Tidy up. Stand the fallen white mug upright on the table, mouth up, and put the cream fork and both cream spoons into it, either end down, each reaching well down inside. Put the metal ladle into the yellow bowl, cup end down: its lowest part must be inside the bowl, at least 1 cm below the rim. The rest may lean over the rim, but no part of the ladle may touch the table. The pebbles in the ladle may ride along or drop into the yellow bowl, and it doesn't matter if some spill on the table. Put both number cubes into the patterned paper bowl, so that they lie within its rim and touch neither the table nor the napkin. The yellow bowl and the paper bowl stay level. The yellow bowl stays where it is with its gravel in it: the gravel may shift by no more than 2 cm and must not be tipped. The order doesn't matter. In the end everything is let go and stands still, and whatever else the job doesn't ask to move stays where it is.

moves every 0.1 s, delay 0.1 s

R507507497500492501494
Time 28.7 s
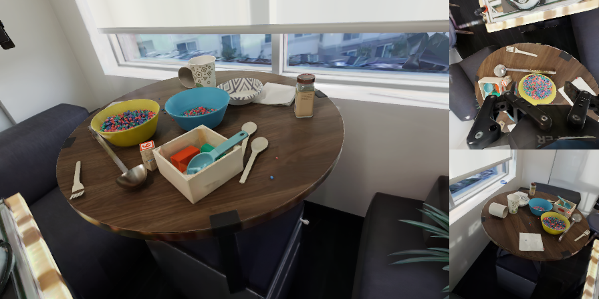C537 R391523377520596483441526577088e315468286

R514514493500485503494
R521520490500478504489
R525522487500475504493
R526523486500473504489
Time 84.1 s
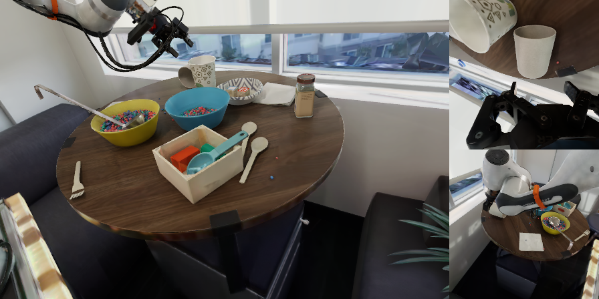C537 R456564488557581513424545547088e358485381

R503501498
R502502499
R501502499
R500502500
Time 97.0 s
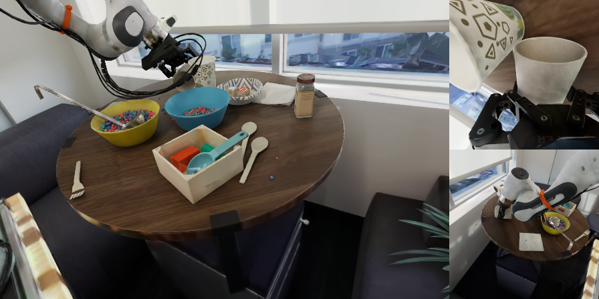C537 R459583477544586525410542514080e368481376

R499501499500500501460
R498502499500500500460
R498501499
R498502499
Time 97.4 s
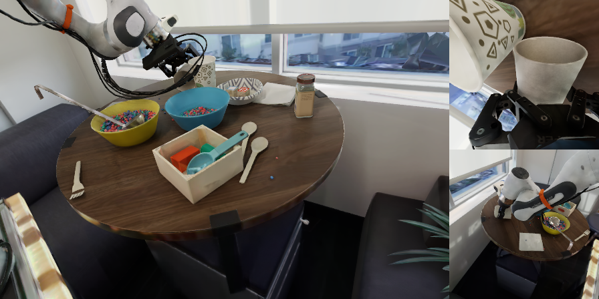C537 R460583478543586526410541514080e369481376

R498502499
R498502499
R498501499
R498501499
R498501499
R498501499
R498501499
R498501498
R498501498
R499501498
R499501498
R499501498
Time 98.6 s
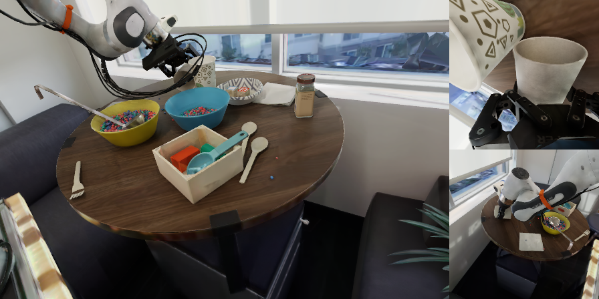C537 R459583478544586526410541514080e368481376

R499501498
R499501498
R499501497
R500501498
R500501498
R500501498
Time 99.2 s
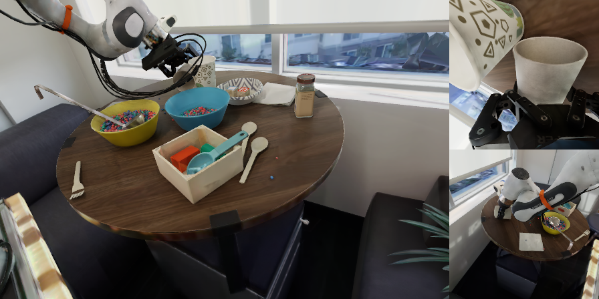C537 R459583478544586526410542514080e368480376

R496495498
R491489499
R486482499498500500490
R482475500498499500490
R482472499492495497490
R486470497486492495490
